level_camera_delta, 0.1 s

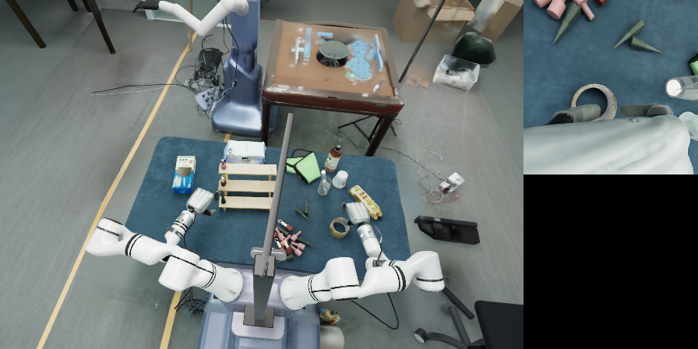R 408 1178 524, -31 93 21, -8 -24 97, 25, tips -3 100 120, -12 125 142, -19 82 91, -37 86 78, -52 84 64. L -188 1103 540, 35 90 26, 16 -33 93, 37, tips -31 91 122, -29 121 155, -7 83 92, 3 93 75, 22 92 73. Camera 1327, 2 84 54, 100 -2 0

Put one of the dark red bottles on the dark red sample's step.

R510448476515513523506t500500500i500500500 L563528488495521510497
